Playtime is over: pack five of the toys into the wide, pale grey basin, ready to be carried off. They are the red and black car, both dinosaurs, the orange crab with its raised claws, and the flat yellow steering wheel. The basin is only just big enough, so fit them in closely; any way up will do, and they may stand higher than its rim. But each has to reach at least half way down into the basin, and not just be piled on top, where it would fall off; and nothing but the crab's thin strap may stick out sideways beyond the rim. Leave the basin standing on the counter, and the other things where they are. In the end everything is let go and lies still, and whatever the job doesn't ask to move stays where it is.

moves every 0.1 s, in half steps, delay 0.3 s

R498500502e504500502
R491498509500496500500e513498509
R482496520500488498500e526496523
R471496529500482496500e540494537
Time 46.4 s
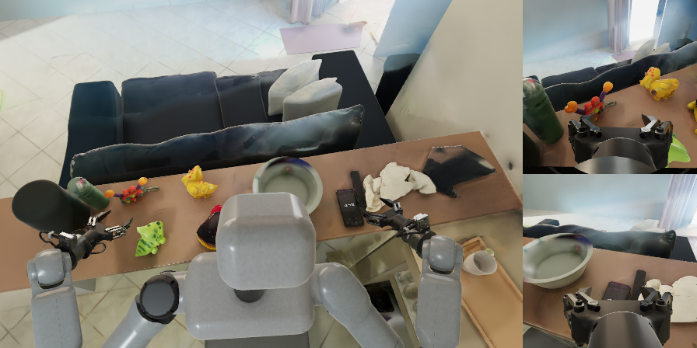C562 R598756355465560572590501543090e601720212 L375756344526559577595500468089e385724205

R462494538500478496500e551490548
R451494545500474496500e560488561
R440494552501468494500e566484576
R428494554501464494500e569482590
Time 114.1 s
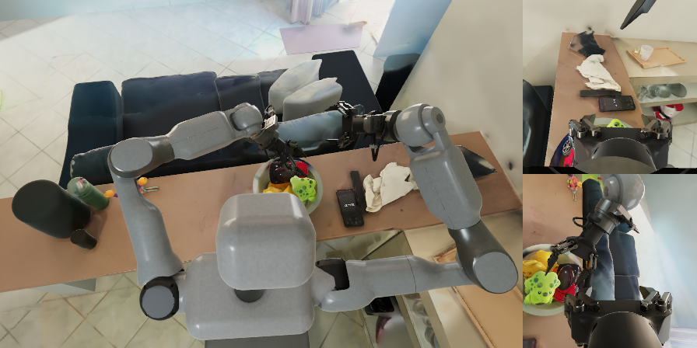C562 R549693395448569550495439579089e628679284 L540736381574566483493482402089e412668347

L269518627520478516500e422470441
L230516615518478520500e417472431
L199518588514478522500e414476422
L176520553510478521500e413484414
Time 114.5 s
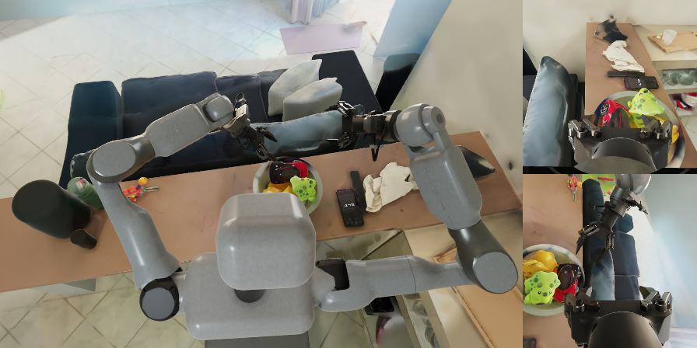C562 R549693395448569550495439579089e628679284 L510739402569572498504493400089e401663339

L167528512504478523500e416492408
L175536470500478522500e420500407
L200544431494480519500e428508408
L229552400488484515500e435516414
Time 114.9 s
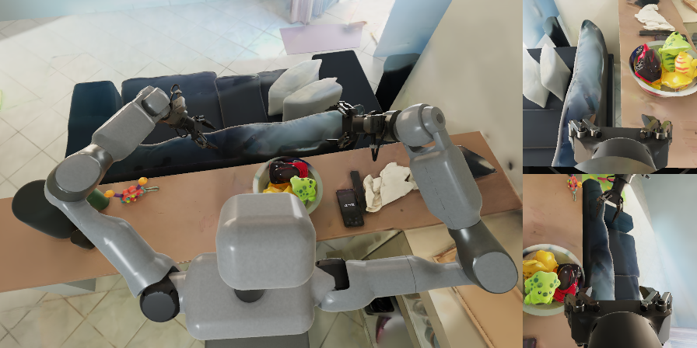C562 R549693395448569550495439579089e628679284 L448744416557581513518503402089e384660324

L269556382485488512500e446522424
L310556379483490510500e455524433
L359548390485492504500e466524446
L401538415490494503500e476518459
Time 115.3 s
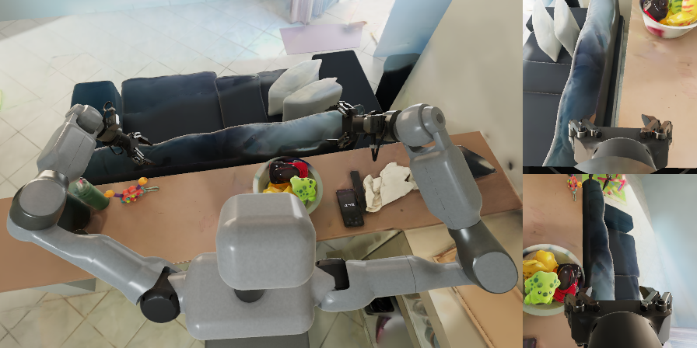C562 R549693395448569550495439579089e628679284 L390754400544589514529500404089e370661306

L443522448494498501500e486512476
L480506480e495504491
L494500497
hold
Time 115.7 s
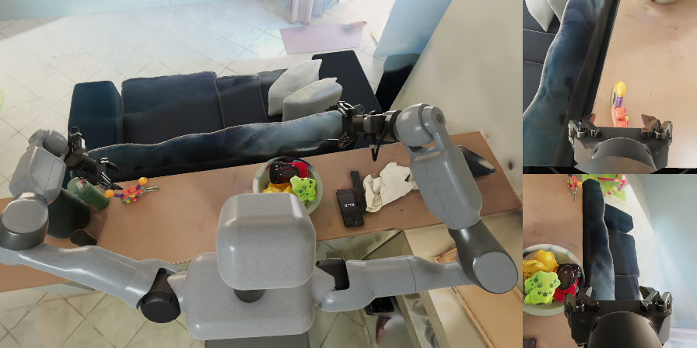C562 R549693395448569550495439579089e628679284 L364763379541591507533492406089e364666296

hold
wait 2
L504508500500500502472
L508520501500500502472
L514526500498502500480
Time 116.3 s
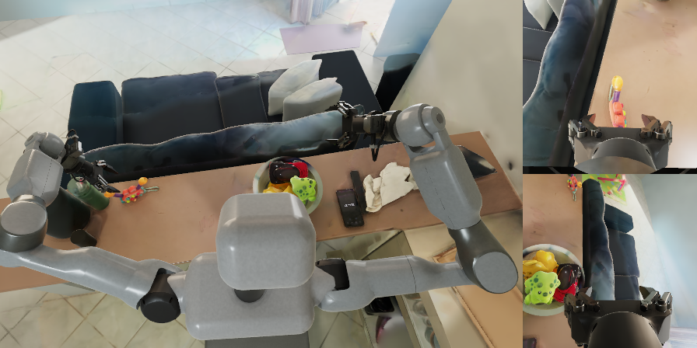C562 R549693395448569550495439579089e628679284 L362764378541591506533491406089e363666295

L514528498498502500495
L514524502e510492517
L514524502e510490517
L510526497
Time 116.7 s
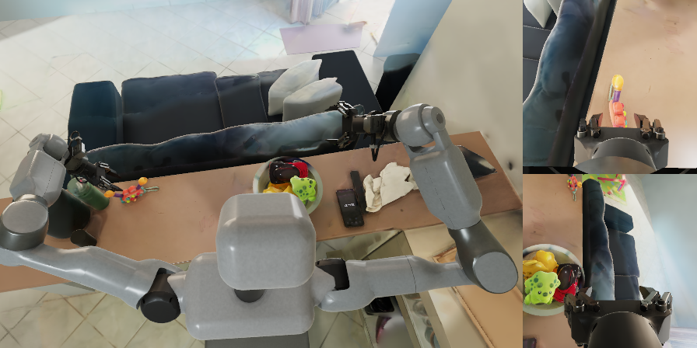C562 R549693395448569550495439579089e628679284 L363767378540591506533491406062e363666296

L512526497
L514522500
L514520500
L514520500
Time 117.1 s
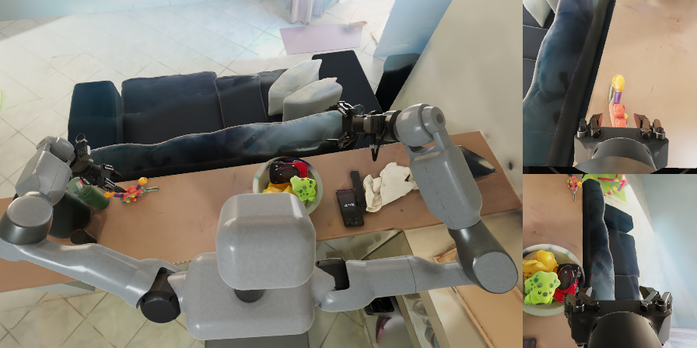C562 R549693395448569550495439579089e628679284 L365772379540592506533492406062e364666299

L512520499
L512520499e506498515
L510518501e506498515
L510518499
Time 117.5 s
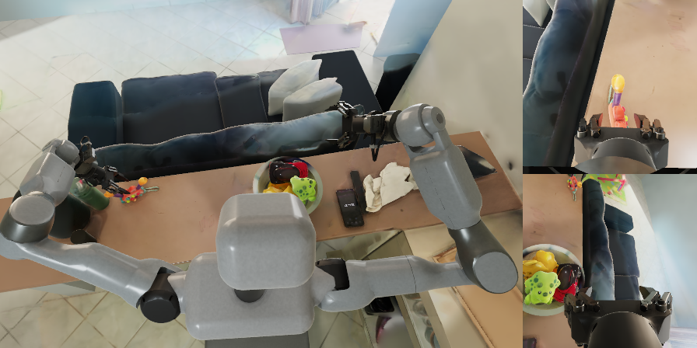C562 R549693395448569550495439579089e628679284 L367776379540591506533492406062e364666300

L510518499
L510512499498502500460
L506504501500502500460
L504500500500502498460
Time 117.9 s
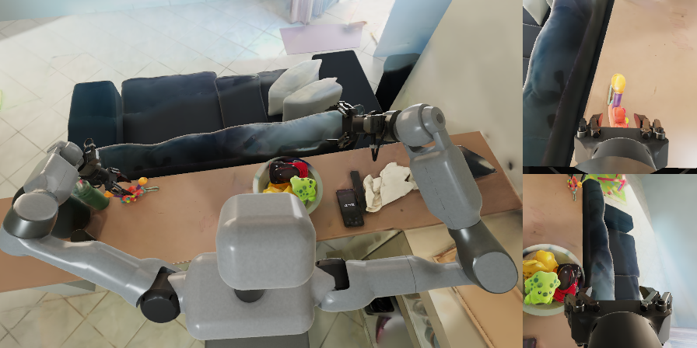C562 R549693395448569550495439579089e628679284 L368779379540592506533492406062e365667302

L502498500500500498468
L502500500500500500479
L502500502500500500480
L502500500500500500480
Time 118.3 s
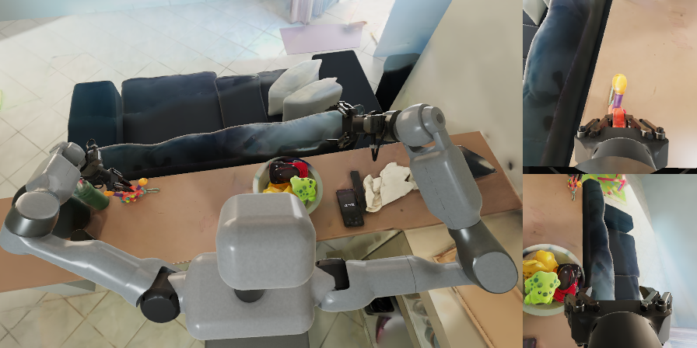C562 R549693395448569550495439579089e628679284 L369780379540591505532491406021e365667303

L502500500500500500480
L502488500
L502476500
L500448500
L500426500
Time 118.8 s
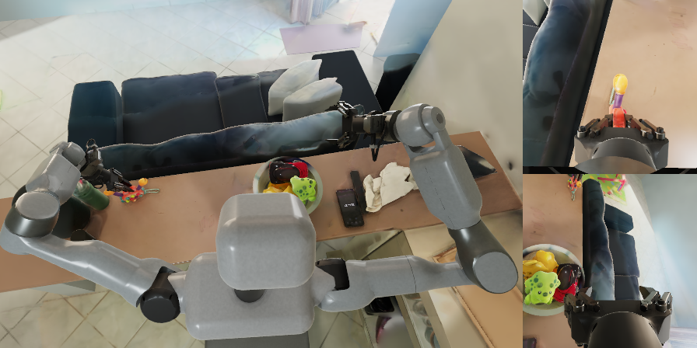C562 R549693395448569550495439579089e628679284 L369780379540591505532491406021e365667302

L500420504
L500426504
L498430502
L498428504e521464492
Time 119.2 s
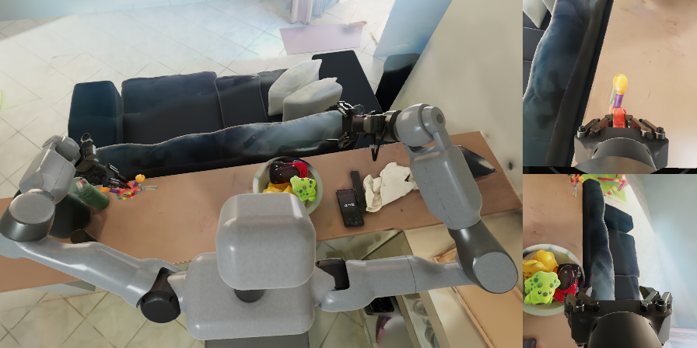C562 R549693395448569550495439579089e628679284 L369769379540591505532491406021e366663299

L498456504e516472498
L496484502
L496502498
hold
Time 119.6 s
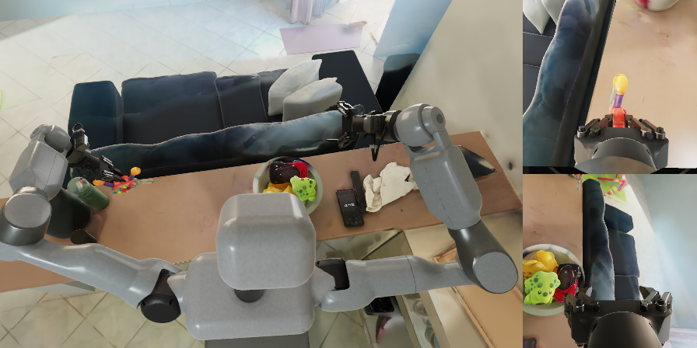C562 R549693395448569550495439579089e628679284 L370756379541591505532491406021e368657297

hold
L500500504502502502490e502498500
L504500517505508509490e506494503
L510500535512518519490e511488509
L524494557517528526490e519482514
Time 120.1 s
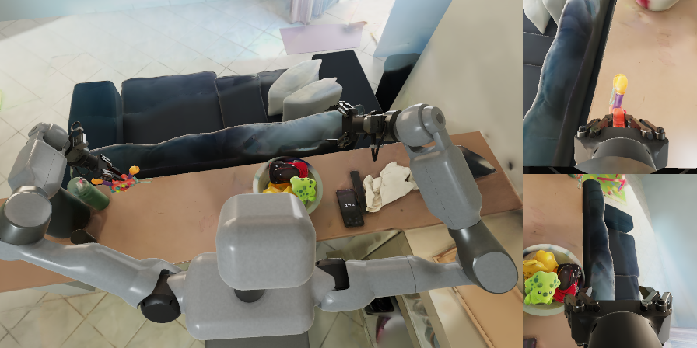C562 R549693395448569550495439579089e628679284 L369755379540592505532491406021e370656297

L538488573523536533490e524476517
L554480590530544538490e530474519
L579470603534554538490e534472522
L606456612538562536490e538472524
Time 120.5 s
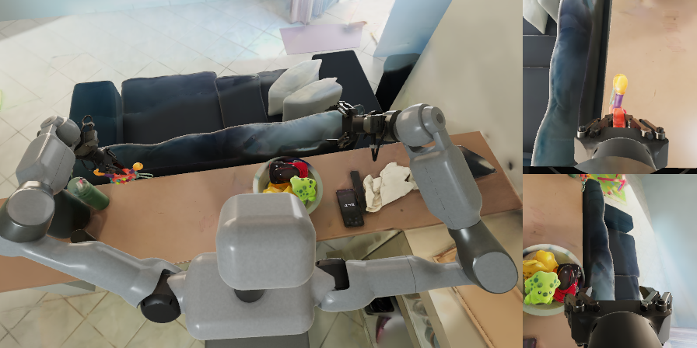C562 R549693395448569550495439579089e628679284 L370755388526596510519505402021e372654299

L634446615542568535490e540470524
L666442605543572531490e542472525
L694440586541576527490e542474525
L715442562540578524490e542476523
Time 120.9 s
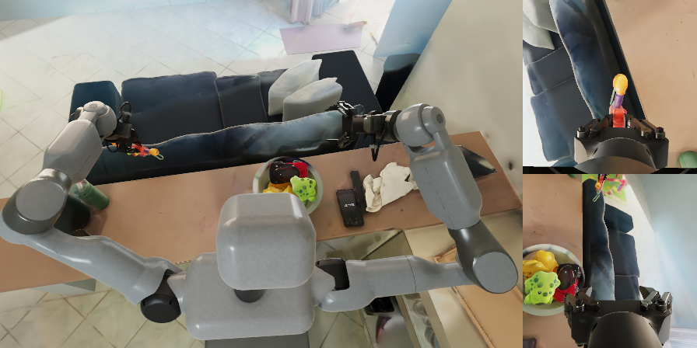C562 R549693395448569550495439579089e628679284 L386747410506595530476530408020e379648303

L722448534536576520490e540478520
L719458506529572515490e538480520
L697468485523566511490e534484518
L666478474519556508490e527488513
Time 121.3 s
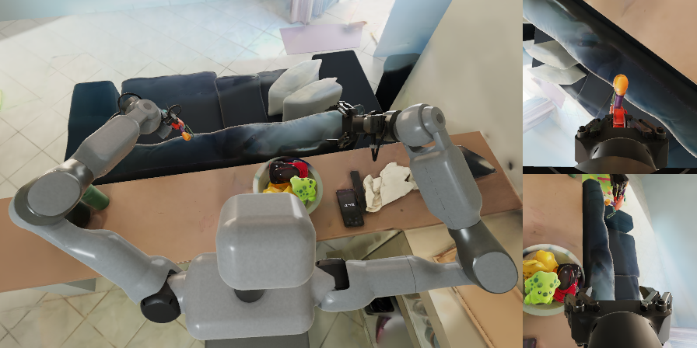C562 R549693395448569550495439579089e628679284 L423734428511583554428544446020e387643308

L624488469513540506490e519492510
L577494476508524503490e513494506
L531498489504510502490e506498503
L506498499
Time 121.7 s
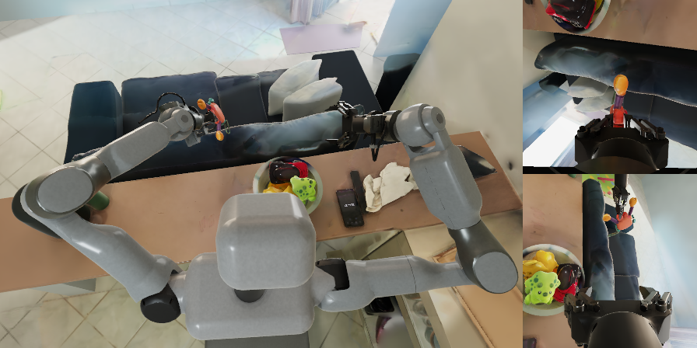C562 R549693395448569550495439579089e628679284 L460728426529575559411543489019e393640311

hold
hold
hold
L506498505502502498490e500502504
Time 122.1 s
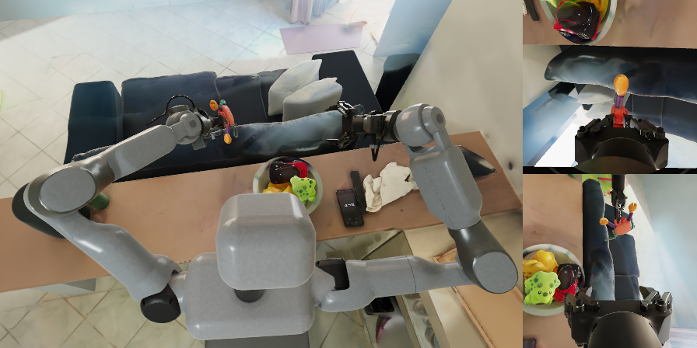C562 R549693395448569550495439579089e628679284 L466727424532574558409542496019e394639312

L514494516506506497490e499506510
L525488531513510495490e498514518
L537480546519512492490e497520526
L550476554525518489490e496526534
L560472555530524487490e496534538
L569470550532528485490e493540544
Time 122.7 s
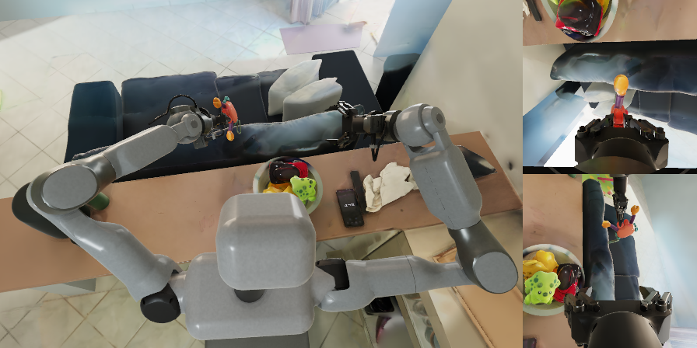C562 R549693395448569550495439579089e628679284 L470726428537570561410544504019e394641314

L578466543536532484490e495546546
L586470528538538484490e495552548
L586476507538544486490e495556548
L584482487538548486490e495562548
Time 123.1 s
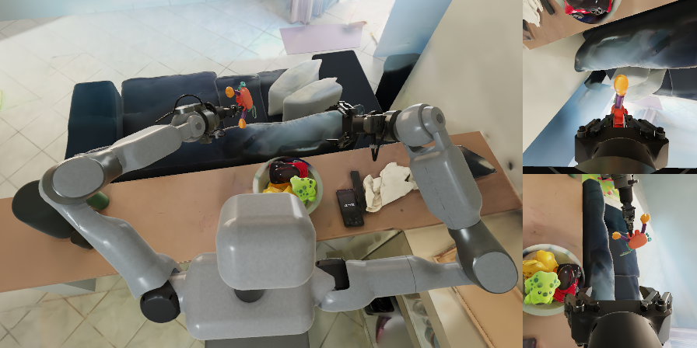C562 R549693395448569550495439579089e628679284 L484720437555551566418548531019e393648322

L578492466536552488490e495566546
L571508443535554492490e495568542
L558522426533556492490e496570538
L544540410531556495490e496572534
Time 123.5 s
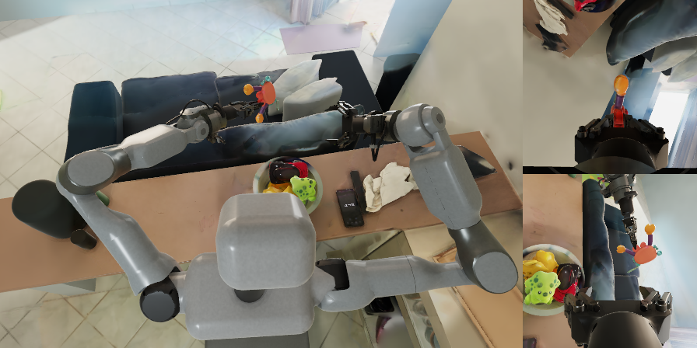C562 R549693395448569550495439579089e628679284 L503715436580527553440540569019e392660331

L525558400528556499490e495570530
L512568393526554501490e495568524
L495578395522552502490e496566520
L483582400518548504490e498560516
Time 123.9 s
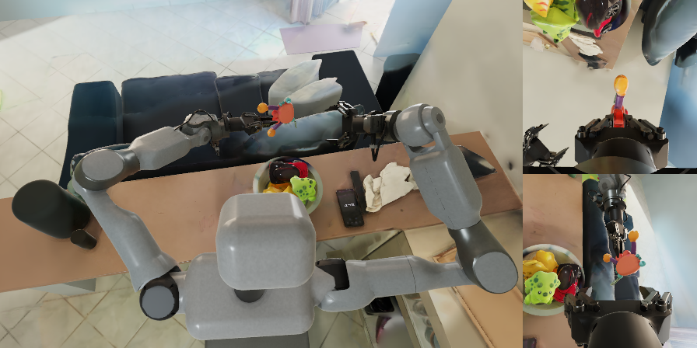C562 R549693395448569550495439579089e628679284 L515721417597515520477521595019e392673339

L474582411515542506490e499554512
L470574422513538506490e499546510
L471562438510530505490e499538508
L476546459506520503490e500528504
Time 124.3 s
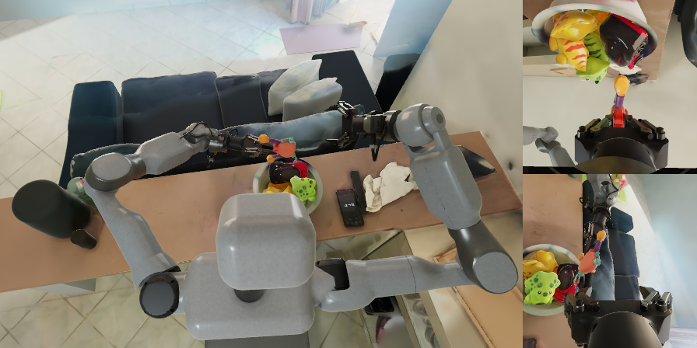C562 R549693395448569550495439579089e628679284 L514738394597518485515506599019e391685343

L487526474504512502490e500516502
L493510493e500508500
hold
hold
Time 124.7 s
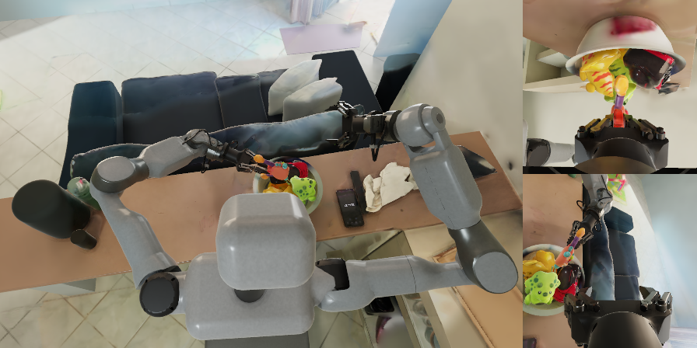C562 R549693395448569550495439579089e628679284 L509750382592523467534501594019e391692344

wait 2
L498502504498500500490
L495502506496498502490
L495504508496496502490
L495502506496498502490
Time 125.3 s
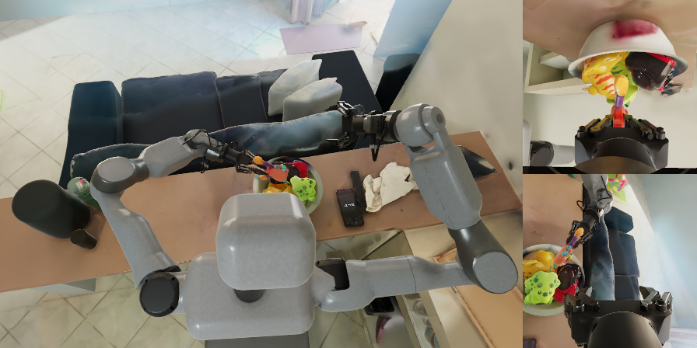C562 R549693395448569550495439579089e628679284 L508750381591524466535500594019e390693344

L498506504e492516497
L500508502e492520497
L500508500
L500506502
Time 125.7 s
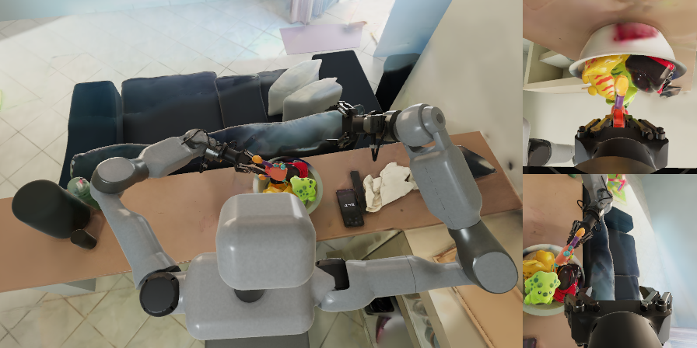C562 R549693395448569550495439579089e628679284 L507751383591524466534503594019e390694344

L500508502
L500508500
L502510498
L502510500e496518498
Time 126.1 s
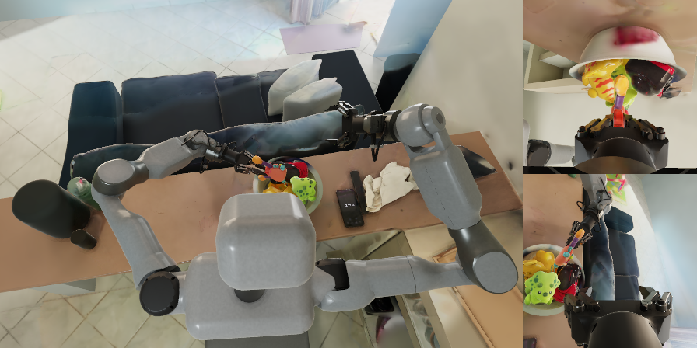C562 R549693395448569550495439579089e628679284 L507753383591524466534504594019e389697344

L502510500e496520498
L502504502
L502504502
L502508500
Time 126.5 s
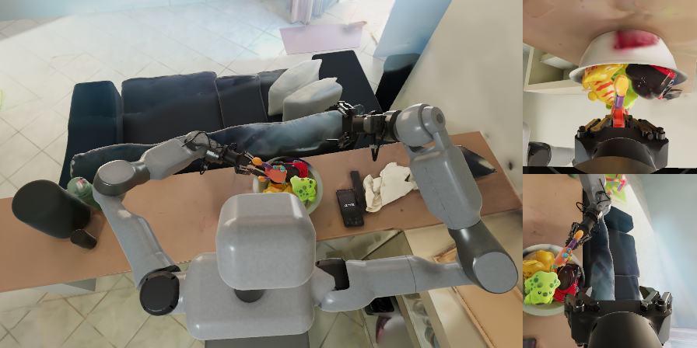C562 R549693395448569550495439579089e628679284 L507755382591524466534504594019e389698344

L504508500
L504508498
L504510498
L504510498e496518498
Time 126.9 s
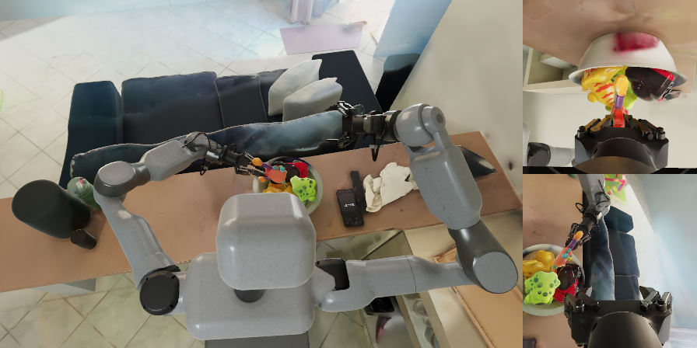C562 R549693395448569550495439579089e628679284 L507756383591524466534504594019e389700344

L504512498e496518498
L504506500
L502508502
L502508500
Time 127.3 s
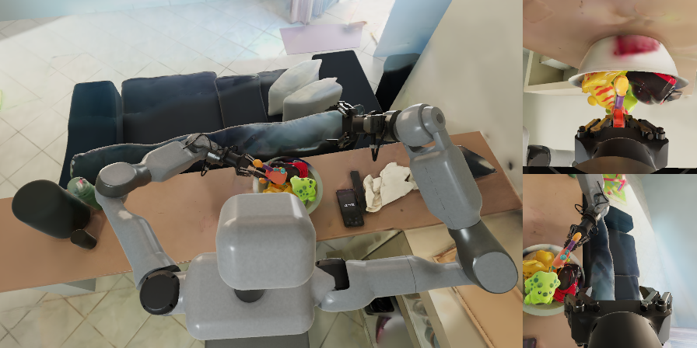C562 R549693395448569550495439579089e628679284 L508758382591524466534504594019e389702344

L504508500
L504506500
L504506500
L504508500
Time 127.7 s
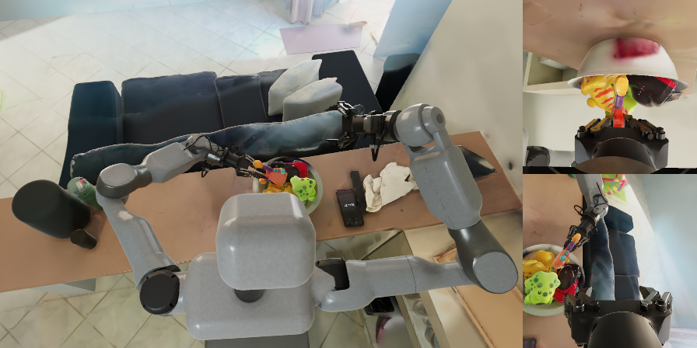C562 R549693395448569550495439579089e628679284 L508759382591524466534504594019e389704344

L504510498
L504512498e498514500
L504512498e500514500
L504508500
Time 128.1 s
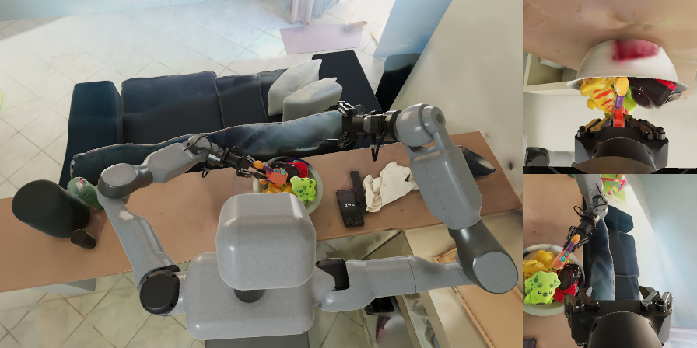C562 R549693395448569550495439579089e628679284 L508761382591523466534504594019e390704344

L502508502
L504508502
L504508500
L504508500
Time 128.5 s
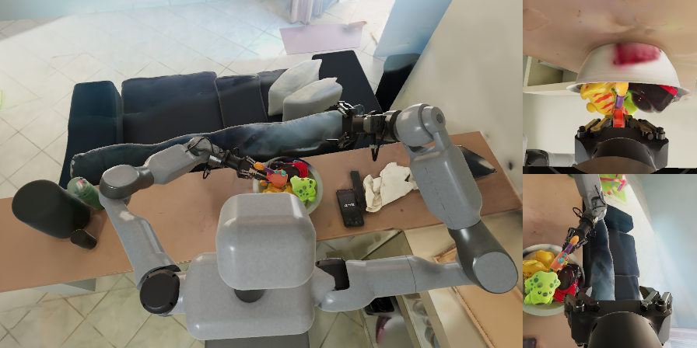C562 R549693395448569550495439579089e628679284 L508763382591524466534504594019e390706344

L504510500
L504508500
L504508498
L504508498
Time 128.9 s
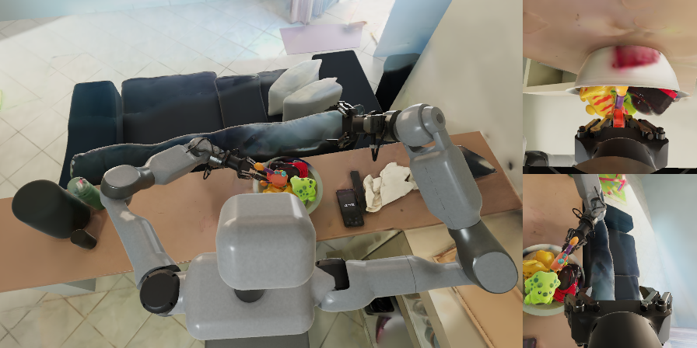C562 R549693395448569550495439579089e628679284 L509764382591524466534504594019e390707344

L504510498
L502510500
L502512500
L502512500
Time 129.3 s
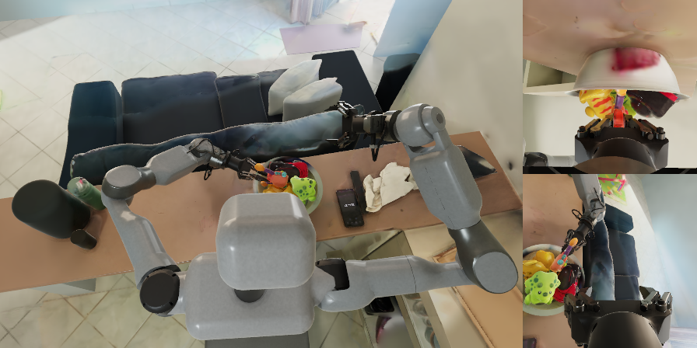C562 R549693395448569550495439579089e628679284 L509765382591523466534504594019e391708345

L504512498
L504510498
L504510498
L502512500
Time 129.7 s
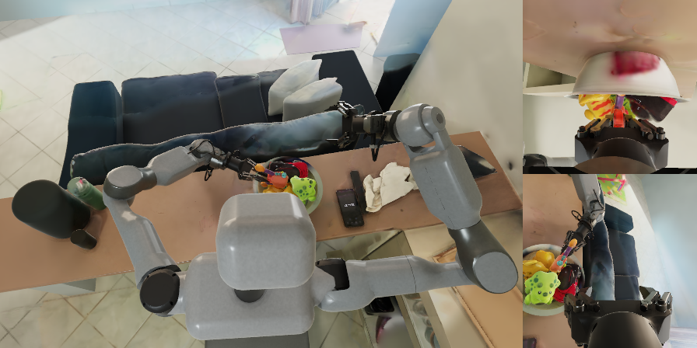C562 R549693395448569550495439579089e628679284 L509767382591523467534504594019e391709345

L502512500
L502512498
L502510498
L502510498
